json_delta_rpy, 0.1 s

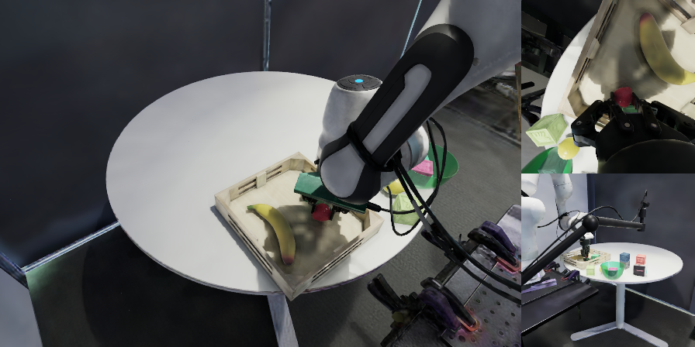R 475 96 37, 1 0 -100, 88 48 1, 42. Camera 222 490 608, 56 -44 -71, -61 -79 1

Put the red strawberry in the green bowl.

{"arm": {"position": {"x": 0.0, "y": 0.0, "z": 15.8}, "rotation": {"roll": -0.1, "pitch": 0.1, "yaw": 0.1}, "grip": 0.02}}
